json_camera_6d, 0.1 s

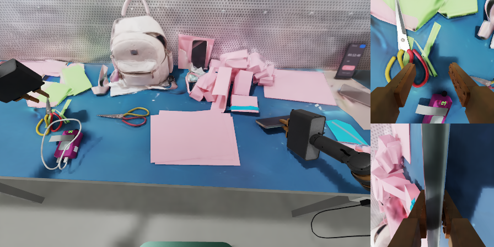R 367 -1 663, -13 -33 94, 10 93 34, 9. L -525 -95 640, 14 30 94, 89 -45 1, 34. Base. Head 0 57. Camera 586, 0 -57 -82
{"right": {"position": [0.367, -0.001, 0.663], "rotation": [0.987, -0.135, 0.089, 0.097, 0.935, 0.342], "gripper": 0.009}, "left": {"position": [-0.525, -0.095, 0.640], "rotation": [-0.424, -0.843, 0.331, 0.895, -0.447, 0.007], "gripper": 0.034}, "base": [0.000, 0.000, 0.000], "head": [0.000, 1.000]}

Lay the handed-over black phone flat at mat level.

{"right": {"position": [0.367, 0.001, 0.663], "rotation": [0.986, -0.139, 0.090, 0.101, 0.935, 0.339], "gripper": 0.000}, "left": {"position": [-0.564, -0.086, 0.667], "rotation": [-0.410, -0.863, 0.296, 0.912, -0.382, 0.147], "gripper": 0.034}, "base": [0.000, 0.000, 0.000], "head": [0.001, 0.999]}
